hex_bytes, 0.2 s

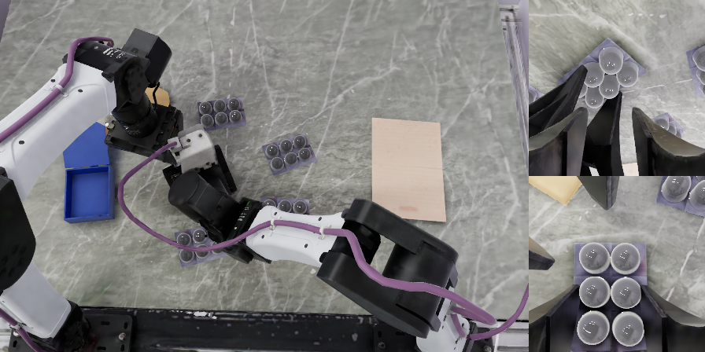R -116 801 280, -38 51 77, 89 -1 45, 50. L -155 737 305, 1 100 1, 29 -1 96, 37. Camera 833, 1 94 33, 100 -1 0

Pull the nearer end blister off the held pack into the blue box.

8008008008008008007AD81080085080581380C919
